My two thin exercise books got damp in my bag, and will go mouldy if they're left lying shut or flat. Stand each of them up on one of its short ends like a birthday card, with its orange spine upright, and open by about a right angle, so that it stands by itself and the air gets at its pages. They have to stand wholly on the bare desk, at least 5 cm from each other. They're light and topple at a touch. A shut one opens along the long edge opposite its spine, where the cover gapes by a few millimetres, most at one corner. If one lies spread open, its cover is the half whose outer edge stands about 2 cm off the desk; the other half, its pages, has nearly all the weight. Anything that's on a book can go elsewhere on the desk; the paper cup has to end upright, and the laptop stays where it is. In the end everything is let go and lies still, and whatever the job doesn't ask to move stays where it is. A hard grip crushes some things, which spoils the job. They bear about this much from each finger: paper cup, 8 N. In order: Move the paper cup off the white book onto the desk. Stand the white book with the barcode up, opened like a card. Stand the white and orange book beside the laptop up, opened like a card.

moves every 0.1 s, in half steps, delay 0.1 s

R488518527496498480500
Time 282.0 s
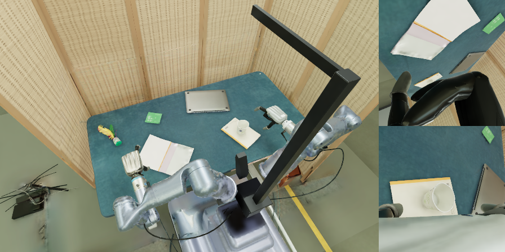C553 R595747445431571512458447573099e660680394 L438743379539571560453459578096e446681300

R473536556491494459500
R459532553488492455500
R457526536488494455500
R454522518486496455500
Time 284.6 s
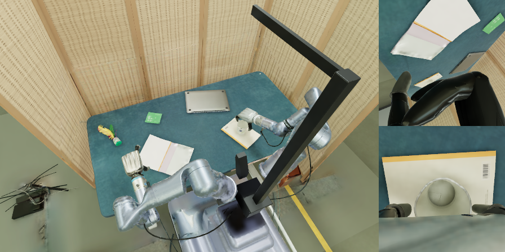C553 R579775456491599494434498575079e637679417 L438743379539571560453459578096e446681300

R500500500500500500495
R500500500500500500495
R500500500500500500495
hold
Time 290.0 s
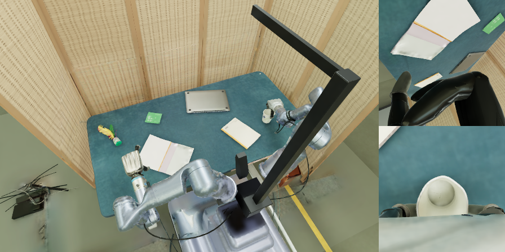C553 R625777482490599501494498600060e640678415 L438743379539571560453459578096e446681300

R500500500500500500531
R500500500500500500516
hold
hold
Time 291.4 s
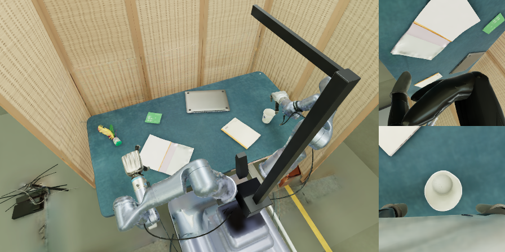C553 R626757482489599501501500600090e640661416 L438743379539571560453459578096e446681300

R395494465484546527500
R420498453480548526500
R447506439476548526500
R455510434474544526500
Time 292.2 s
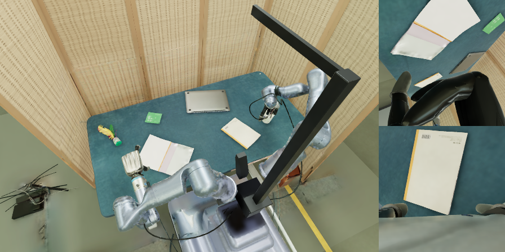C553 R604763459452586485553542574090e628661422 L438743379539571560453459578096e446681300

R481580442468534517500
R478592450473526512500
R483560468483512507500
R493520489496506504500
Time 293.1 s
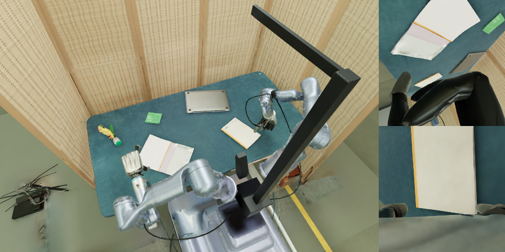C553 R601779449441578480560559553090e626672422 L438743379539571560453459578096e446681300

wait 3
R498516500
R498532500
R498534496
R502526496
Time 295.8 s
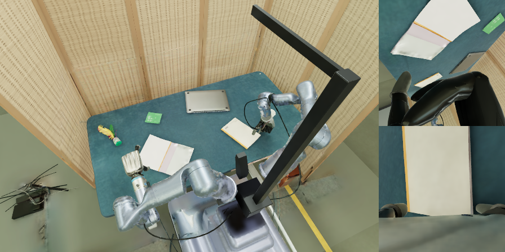C553 R600785449441578480560559554090e625677422 L438743379539571560453459578096e446681300

R493500489
R487502487
R485500485
R491502489
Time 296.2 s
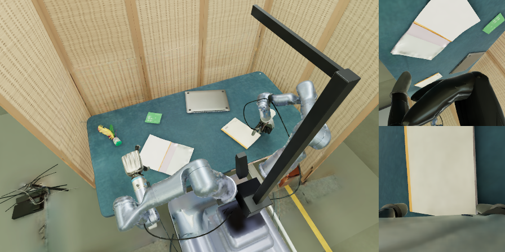C553 R598785447441578480561559553090e625677422 L438743379539571560453459578096e446681300

R496504496
R498502500500498500460
R498502500500498500460
R498502498500498500481
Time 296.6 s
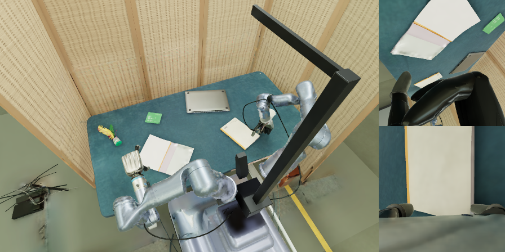C553 R598785446441578480560559554053e624677422 L438743379539571560453459578096e446681300

hold
hold
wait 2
R500504500
R500508500
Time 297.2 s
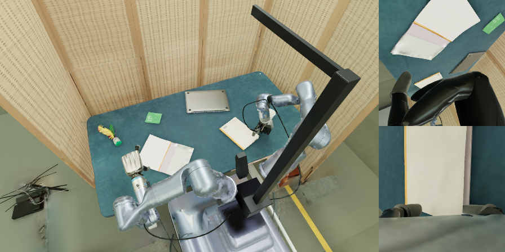C553 R598786446441578479560559554053e624677422 L438743379539571560453459578096e446681300

R496506496
R495502492
R491500489
R495500494
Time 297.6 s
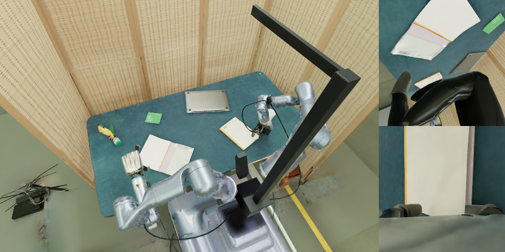C553 R596786445441578480560559554053e624678422 L438743379539571560453459578096e446681300

hold
hold
hold
hold
R488476505498498496500
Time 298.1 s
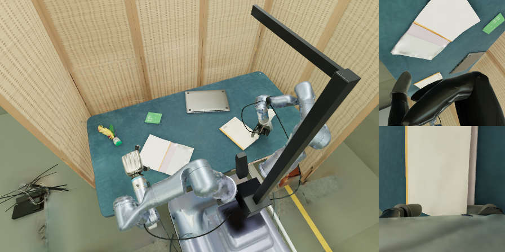C553 R596786444442579479560559554053e621677423 L438743379539571560453459578096e446681300

R477454510499498490500
R463442515499496490490
R461446511497496488490
R455450508497496488486
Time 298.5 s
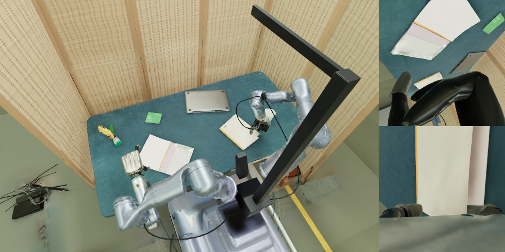C553 R591777446449582477563555555046e614674425 L438743379539571560453459578096e446681300

R449454504497496488492
R446458499497496488485
R446462499497496488489
R460476499497498492486
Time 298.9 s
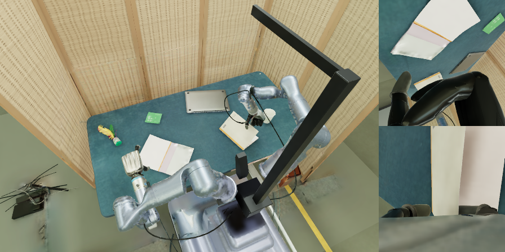C553 R580767447458587473566550557022e602672425 L438743379539571560453459578096e446681300

R476488498498498496492
R486494499
R486494499498500496500
R486494499
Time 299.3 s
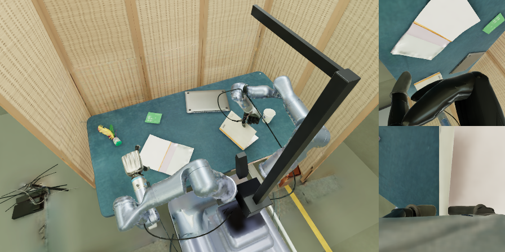C553 R577766447461588472567548557015e595672424 L438743379539571560453459578096e446681300

R488498497498500498487
R496500500500500500487
hold
hold
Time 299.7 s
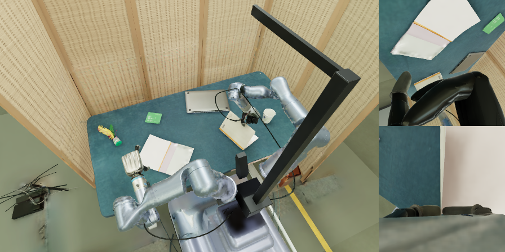C553 R576766447462588472567547557002e593672424 L438743379539571560453459578096e446681300

hold
hold
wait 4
R499488514513500507500
R500476528529500515500
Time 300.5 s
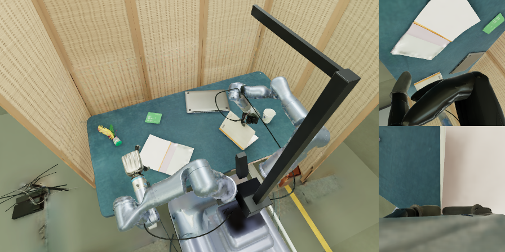C553 R576765448459588476567547558002e596670424 L438743379539571560453459578096e446681300

R505472533535498515500
R508474527533498515500
R508478521533498515500
R512482519533500515500
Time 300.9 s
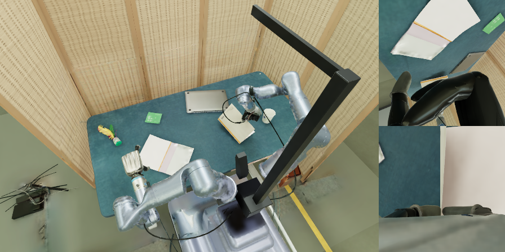C553 R576760454448585499562539568002e606666426 L438743379539571560453459578096e446681300

R513488511533498515500
R513490509533500515500
R516496505533500515500
R516498503533502515500
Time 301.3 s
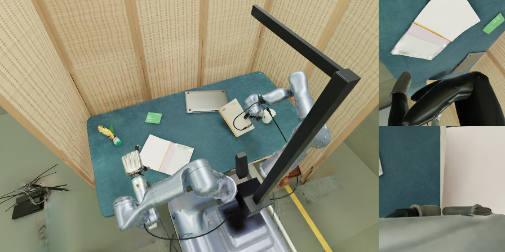C553 R578757457437574523560528575002e613668425 L438743379539571560453459578096e446681300

R516506495531500515500
R515508493531500515500
R517514491531502515500
R515518491531504517500
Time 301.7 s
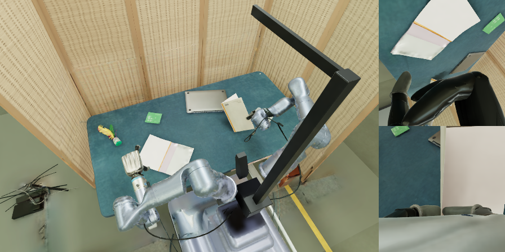C553 R581759457429557541559518579002e617680423 L438743379539571560453459578096e446681300

R515522487531504519500
R515524487531504519500
R519528490528500520500
R519532494528498522500
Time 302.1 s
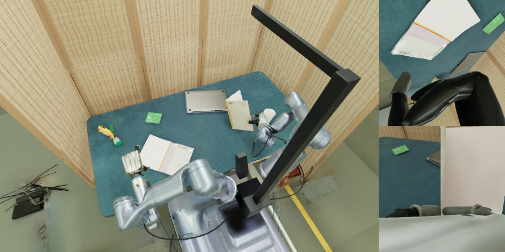C553 R584763455422535553559510580002e620695417 L438743379539571560453459578096e446681300

R521534494526496520500
R517534491524496520500
R515530493521498518500
R511528493519498516500
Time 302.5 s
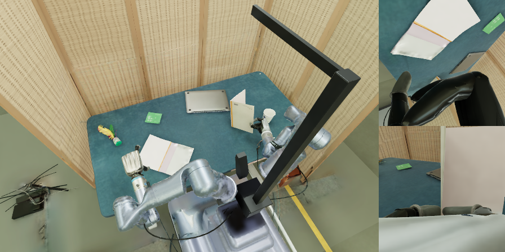C553 R588769454419515556557506582002e623705410 L438743379539571560453459578096e446681300

R504518494509498507500
R504514494508498505500
R504514496509498509500
R504516494509498509500
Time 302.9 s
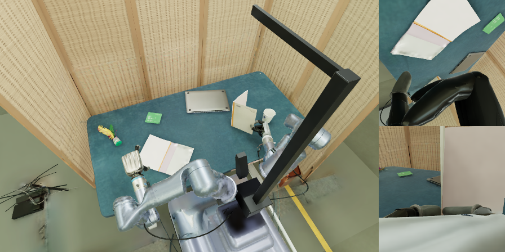C553 R589772454418505556557504582002e623711405 L438743379539571560453459578096e446681300

R503512494508498505500
R500512496506498503500
R500512496
R500512498
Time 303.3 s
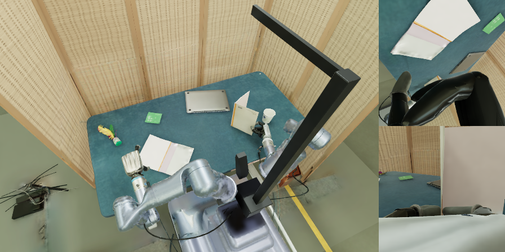C553 R590774453417500556556502583002e623714401 L438743379539571560453459578096e446681300

R500514498
R498512498
R498508496
R498504496
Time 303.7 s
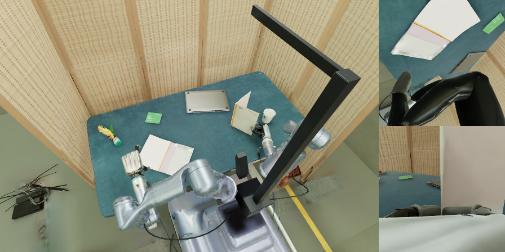C553 R590775453417500556556502583002e623715400 L438743379539571560453459578096e446681300

R498504496
R498504496
R498504498
R498504498
R498504498
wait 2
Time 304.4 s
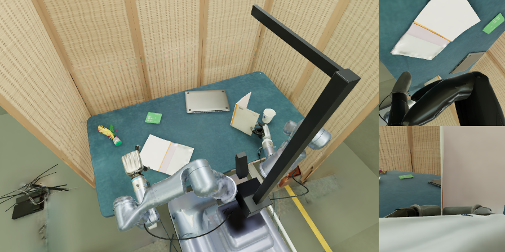C553 R590776453417500556556502583002e623715400 L438743379539571560453459578096e446681300

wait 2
R502498502498500504500
R504498504495500508500
R504498494496504506500
R505498484498510502500
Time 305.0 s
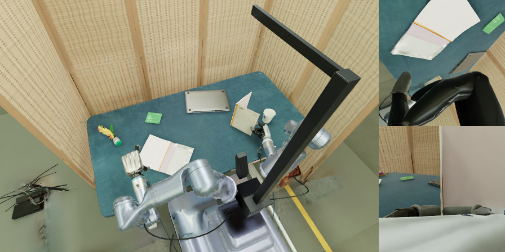C553 R590776452417500556556506582002e623715400 L438743379539571560453459578096e446681300

R508496481500512500500
R508496483500510500500
R507496489500508502500
R505496490502508502500
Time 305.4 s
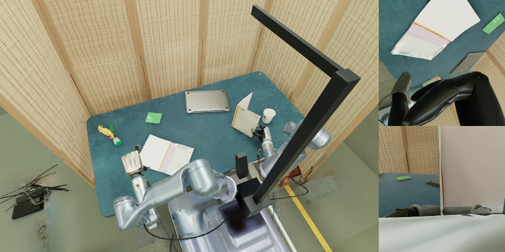C553 R591776449421500561561506579002e623717398 L438743379539571560453459578096e446681300

R507496491502508500500
R507496489500508500500
R505498492504506498500
R500500496508504497500
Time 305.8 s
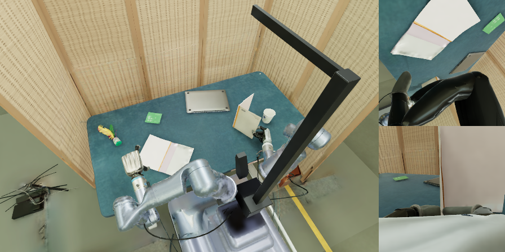C553 R591776447423500564564505577002e622718396 L438743379539571560453459578096e446681300

R500500498506502497500
Re507504493
Re510500495
hold
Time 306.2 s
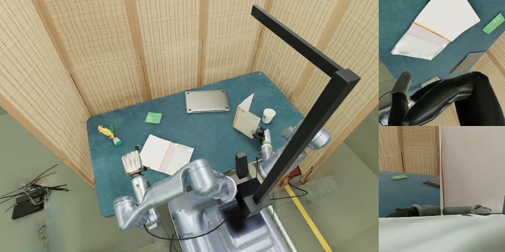C553 R591776447423500564564502577002e621720394 L438743379539571560453459578096e446681300

hold
hold
R502500502500500500531 L467522511481496484492
R502500502500500500531 L432544522460494471492
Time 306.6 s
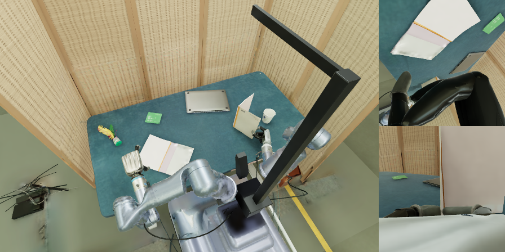C553 R591776447423500564564502577008e622720394 L437745380542571556450466580094e445677303

R515498489500500500532 L421550535453492468488
R530496478500500500518 L432552542451490468492
R539496467500500500510 L453554552450490470486
R543496464502500500505 L461552559450488472490
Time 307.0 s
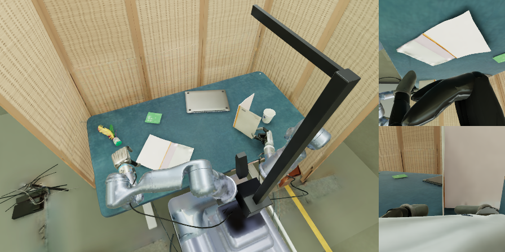C553 R597776442424500564564503576036e627719391 L422758389558575531441513579073e442662321

R552494458e549500464 L482552573450484474483
R560492455e558496459 L495554580450482476488
R540494473 L518556594452476476484
R513496491 L530560599452470478490
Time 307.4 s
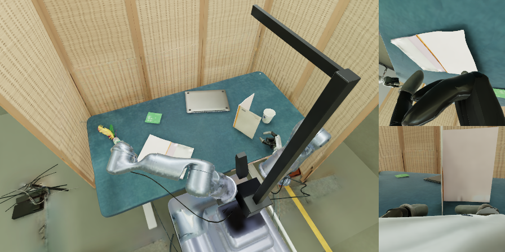C553 R606776435424501565565503576036e633719386 L419768402565574516435544562050e448660344

R496496500 L535558609463466485500
L532556613470464493500
L527536565482482498500
R498496502e509498491 L521516516490500499500
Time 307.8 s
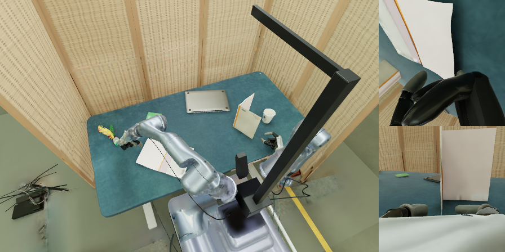C553 R606776435423500564564502577036e634719385 L424778421567573515428559537045e466669374

Re509498491 L501504492
hold
hold
hold
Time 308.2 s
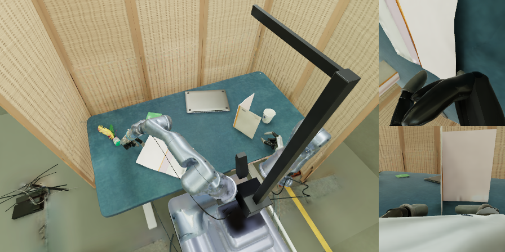C553 R606775435423500564564502577036e635719385 L424778420567573514428559536045e469672376

hold
L500522500
L502544500
L511552491
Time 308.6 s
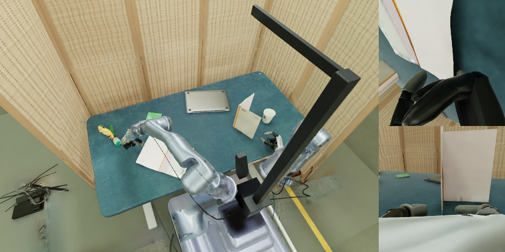C553 R606775435423500564564502577036e635719385 L424783421567573515428559536045e469675376

L513544487
L521526486
L532512481
L535484491498500502500
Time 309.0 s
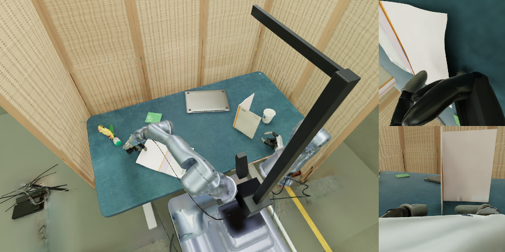C553 R606775435423500564564502577036e635719385 L429788416567573514428560535045e473677377

L530462507494502503500
L525444518487504507491
L529438519483504507491
L539438517479504508485
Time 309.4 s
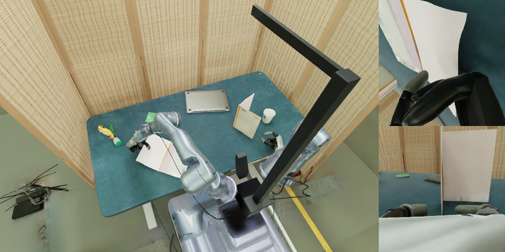C553 R606775435423500564564502577036e635719385 L435778419564577506426560530033e482670382

L543442514477504508490
L541456512479506506487
L536468507484504505492
L520486500490502503485
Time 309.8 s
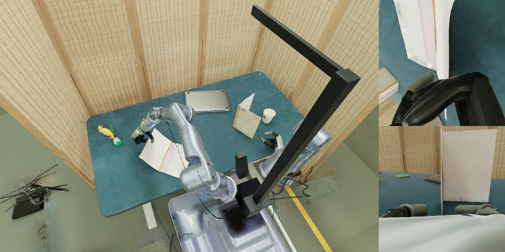C553 R606775435423500564564502577036e635719385 L441770421561579496424560525015e490667385

L508496501496502502489
hold
hold
hold
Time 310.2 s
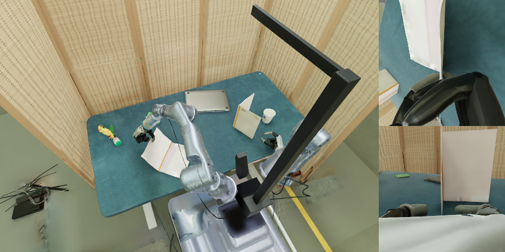C553 R606775435423500564564502577036e635719385 L442769421561579494424560524004e493665386

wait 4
L494482497516500505500
L488464495529502509500
L488454501537502511500
L489454507541504512500
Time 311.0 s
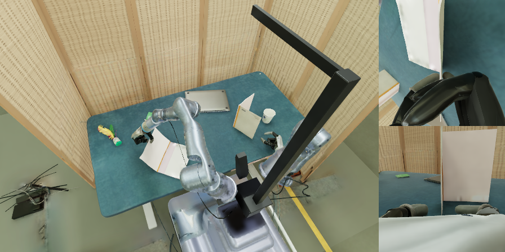C553 R606775435423500564564502577036e635719385 L440764418556582505421552533004e495658385

L490460497539502511500
L487460493539500511500
L487464489539498509500
L485468485539496509500
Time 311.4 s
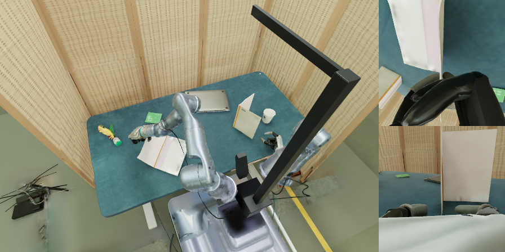C553 R606775435423500564564502577036e635719385 L438757415550582527418535545004e494652384

L486474477537494509500
L484476477537494509500
L484484471538492507500
L485488469538492507500
